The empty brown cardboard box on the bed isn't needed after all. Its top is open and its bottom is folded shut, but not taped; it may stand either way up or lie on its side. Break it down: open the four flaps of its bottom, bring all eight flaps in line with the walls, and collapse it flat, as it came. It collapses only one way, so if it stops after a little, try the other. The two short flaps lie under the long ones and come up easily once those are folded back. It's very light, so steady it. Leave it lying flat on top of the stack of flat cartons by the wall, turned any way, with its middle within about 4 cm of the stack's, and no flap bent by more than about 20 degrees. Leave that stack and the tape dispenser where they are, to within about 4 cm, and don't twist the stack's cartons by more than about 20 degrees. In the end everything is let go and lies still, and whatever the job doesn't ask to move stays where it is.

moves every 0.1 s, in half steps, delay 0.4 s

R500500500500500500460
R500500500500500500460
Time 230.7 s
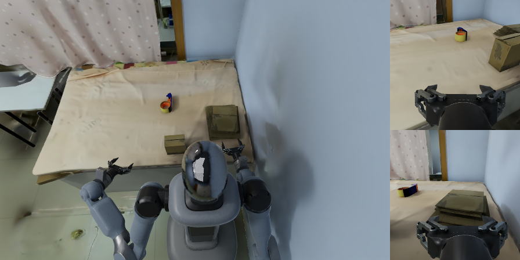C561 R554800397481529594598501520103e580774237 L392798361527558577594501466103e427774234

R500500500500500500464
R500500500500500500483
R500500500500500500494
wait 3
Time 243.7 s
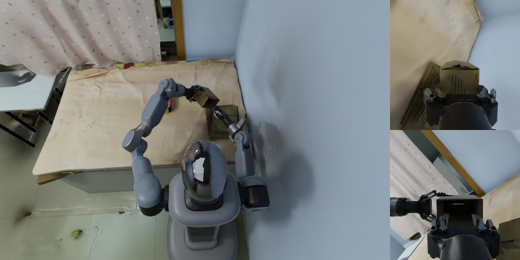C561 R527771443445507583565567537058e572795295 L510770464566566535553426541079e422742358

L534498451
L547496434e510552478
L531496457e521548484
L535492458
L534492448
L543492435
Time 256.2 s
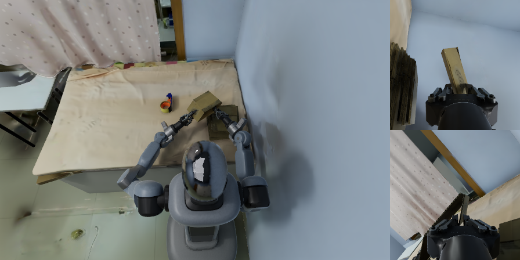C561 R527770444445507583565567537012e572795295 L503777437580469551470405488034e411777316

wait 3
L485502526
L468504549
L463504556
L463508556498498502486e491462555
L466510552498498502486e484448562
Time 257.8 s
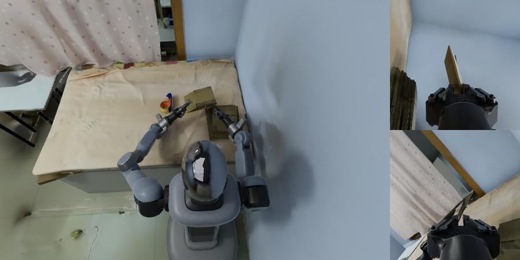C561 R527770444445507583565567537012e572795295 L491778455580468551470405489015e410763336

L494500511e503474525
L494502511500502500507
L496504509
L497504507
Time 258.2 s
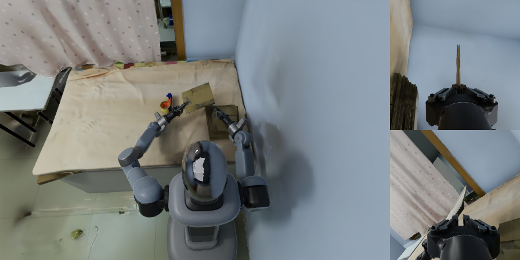C561 R527770444445507583565567537012e572795295 L489779458580469552471405488005e411759341

L497502504500500502490
hold
hold
hold
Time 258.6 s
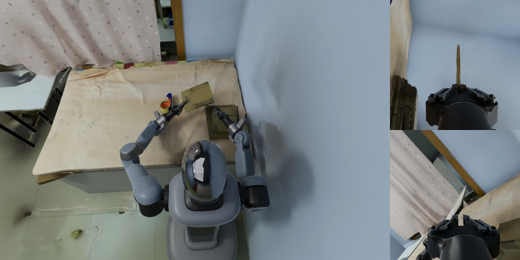C561 R527770444445507583565567537012e572795295 L487779460580469551470405488005e412755345

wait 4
L507526516496498511496
L515552529492498523496
L511542527494498519496
L531528510495498517496
L554530496492498519496
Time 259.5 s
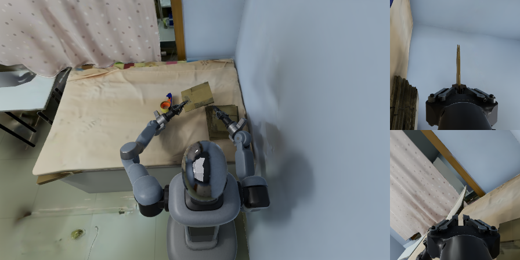C561 R527770444445507583565567537012e572795295 L488781461581473552474404490005e413754346

L570520485493502515496
L574512477495502513496
L572508475495502513496
L571506471496502511496
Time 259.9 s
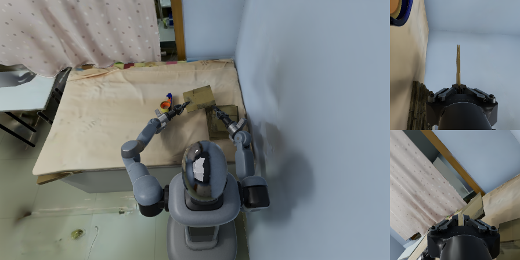C561 R527770444445507583565567537012e572795295 L492790465582487555488401494005e413752348

L573502469496502511496
L572504465495502513496
L568502464496502511496e496514487
L567500460497502506496e501526482
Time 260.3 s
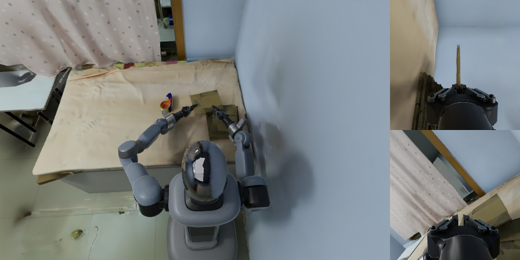C561 R527770444445507583565567537012e572795295 L506793462583499556499400498005e410751347

L563502457498500502496
L564508453
L556504450
L542508449
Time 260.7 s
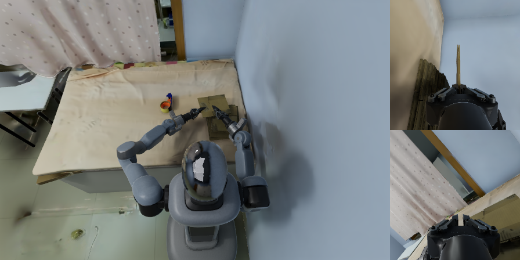C561 R527770444445507583565567537012e572795295 L520794455583508556509400502005e409752345

L531510455e498524479
L523508464e498522479
L519504473
L511502484
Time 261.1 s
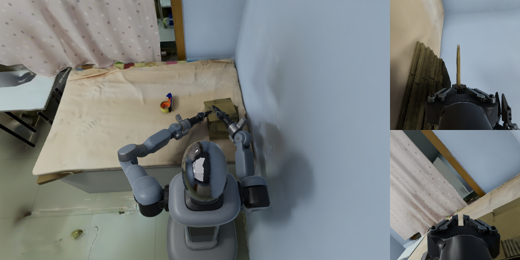C561 R527770444445507583565567537012e572795295 L530795448583509556510400502005e410755343

L503508493
L500516498
L500518500
L500518498
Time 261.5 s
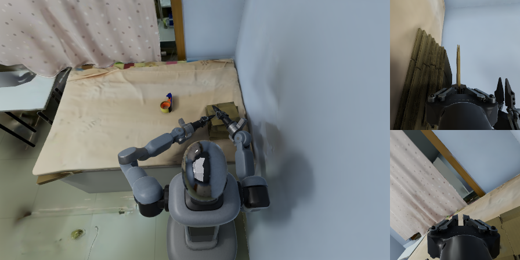C561 R527770444445507583565567537012e572795295 L534796441583509555509400502005e410758341

L503516496
L503516496
L503516496
L500514498
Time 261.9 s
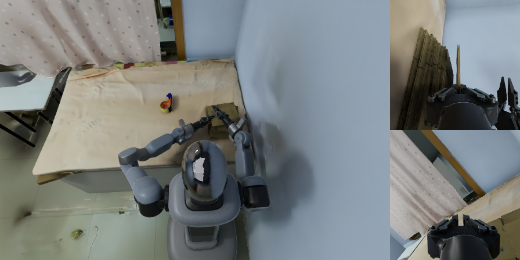C561 R527770444445507583565567537012e572795295 L534798441583509555510400502005e410759341

L500510498
L502504498
L503504496
L503504496
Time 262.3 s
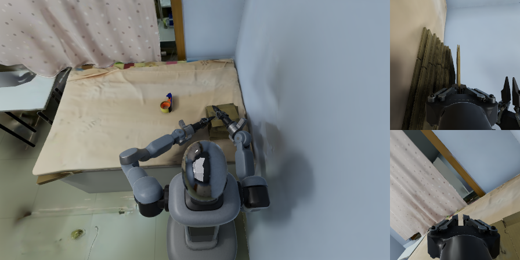C561 R527770444445507583565567537012e572795295 L534801441583509555510400502005e411759340

hold
hold
hold
hold
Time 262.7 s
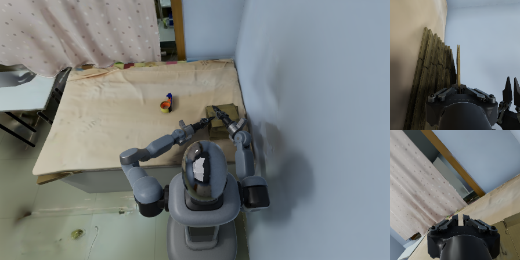C561 R527770444445507583565567537012e572795295 L534802441583509555510400502005e411760340

L502498500497500518514
L504494501494500533514
L504484499493500537519
L505478497494500533512
L478484490494502529513
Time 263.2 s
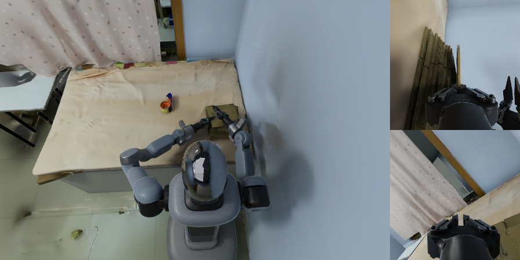C561 R527770444445507583565567537012e572795295 L534803441582514555515401504008e411758341

L450488486495502528508
L431494487497500516505e457484471
L440488482e457500459
L442502483
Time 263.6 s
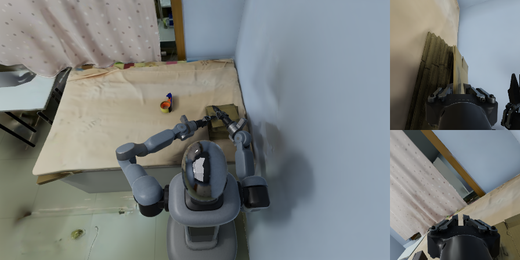C561 R527770444445507583565567537012e572795295 L534802440576536554537408509027e407751344

L465500489
L475488493
L475486491
L472486495
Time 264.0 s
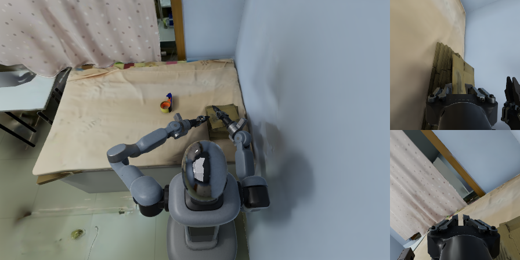C561 R527770444445507583565567537012e572795295 L519802437572544553546412511033e399746339

L480486496
L484486497
L486488497
L490488498
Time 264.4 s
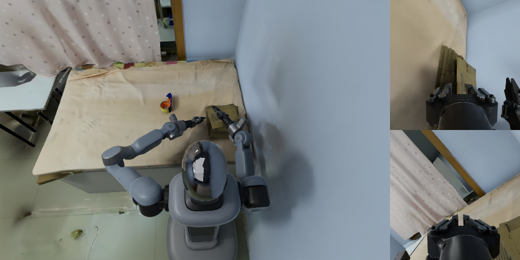C561 R527770444445507583565567537012e572795295 L514801436572544553546412511033e395745336

L490488498
L490488500
L488488500
L492490500e496504491
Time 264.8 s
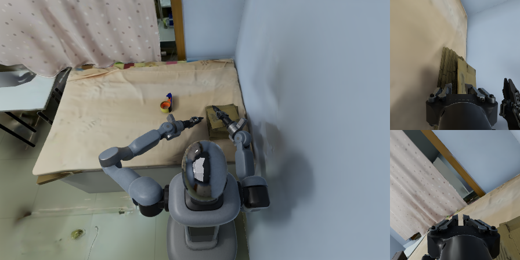C561 R527770444445507583565567537012e572795295 L511799435572544553546412511033e392744334

L498492502e499506494
hold
hold
hold
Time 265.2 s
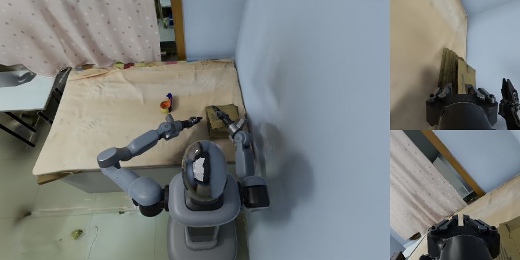C561 R527770444445507583565567537012e572795295 L509798435573544553546412511033e391743333

hold
hold
hold
hold
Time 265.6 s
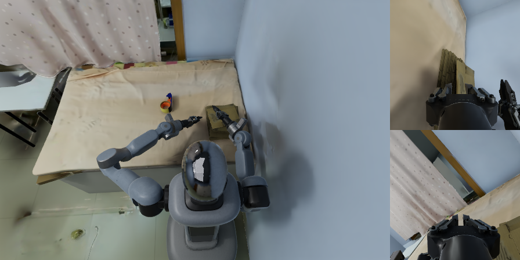C561 R527770444445507583565567537012e572795295 L509797435573544553546412511033e391744332

hold
hold
hold
hold
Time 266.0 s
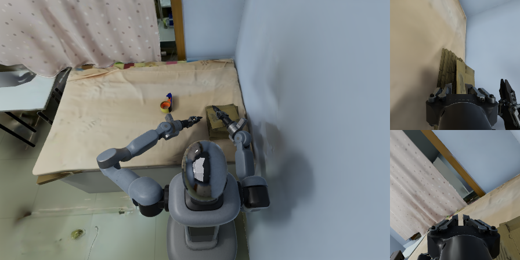C561 R527770444445507583565567537012e572795295 L509797435573544553546412511033e391744332

hold
hold
hold
hold
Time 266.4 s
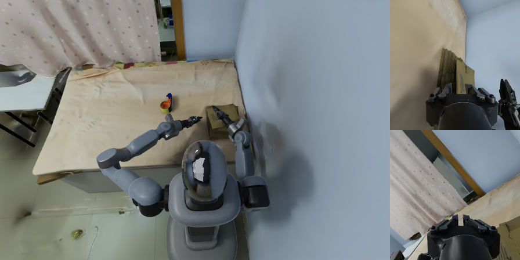C561 R527770444445507583565567537012e572795295 L509797435573544553546412511033e391744332

hold
hold
hold
hold
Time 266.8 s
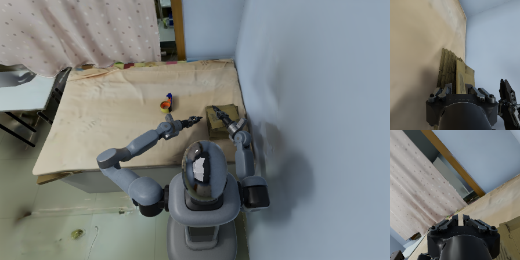C561 R527770444445507583565567537012e572795295 L509797435573544553546412511033e391744332

done
